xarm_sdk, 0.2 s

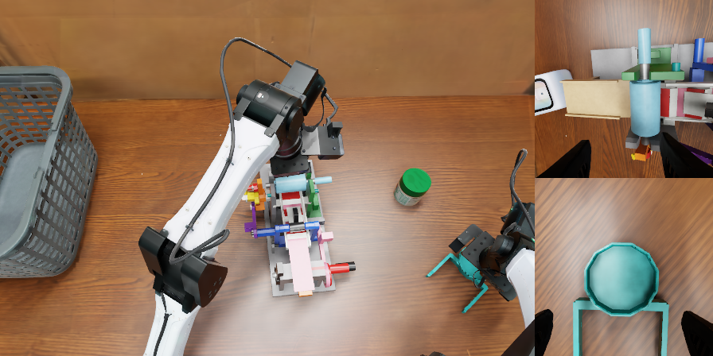R 236 -422 71, 21 -26 -94, -79 -61 -1, 96. L 406 -14 236, 25 -17 -95, -97 -9 -24, 48. Camera 20 36 866, 48 0 -88, -2 -100 -1
right.set_servo_cartesian([236.4, -422.2, 70.8, -179.4, -19.6, -52.4])
right.set_gripper_position(833)
left.set_servo_cartesian([405.9, -13.6, 236.4, -165.8, -11.0, -87.2])
left.set_gripper_position(421)

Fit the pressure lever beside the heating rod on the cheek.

right.set_servo_cartesian([241.3, -429.5, 51.9, -179.6, -20.0, -52.3])
right.set_gripper_position(843)
left.set_servo_cartesian([406.0, -13.6, 236.4, -165.8, -11.0, -87.2])
left.set_gripper_position(418)
